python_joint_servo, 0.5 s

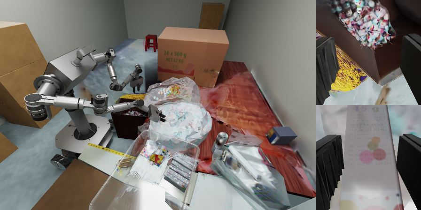R joints 33 88 1 -25 43 37 51, 671 30 101, 71 28 -64, 36 -93 0, 44. L joints -7 108 -119 -108 62 141 64, 277 387 91, -15 1 -99, -51 -86 7, 50. Camera 814 -802 968, -18 74 -65, 97 24 1
right.servo_j([0.567, 1.533, 0.011, -0.438, 0.748, 0.644, 0.894])
right.gripper.move(0.044)
left.servo_j([-0.116, 1.886, -2.084, -1.890, 1.085, 2.462, 1.123])
left.gripper.move(0.050)

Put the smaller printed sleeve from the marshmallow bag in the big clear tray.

right.servo_j([0.590, 1.518, -0.001, -0.483, 0.746, 0.677, 0.917])
right.gripper.move(0.038)
